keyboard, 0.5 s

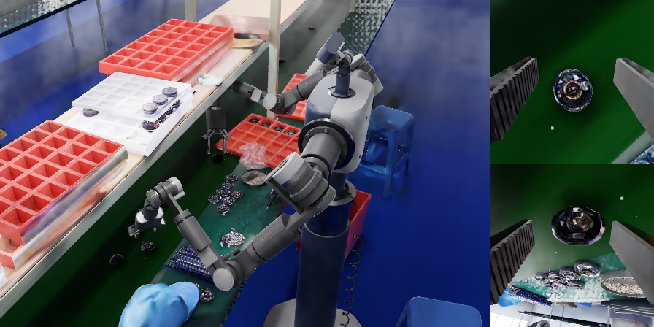R -131 1240 1904, 1 83 -56, 92 21 32, 63. L -360 1224 1345, -24 85 47, 89 0 45, 63. Camera 1289, 0 56 83, 100 0 0

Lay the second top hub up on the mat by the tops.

R> f19 s4 x1 L> z2
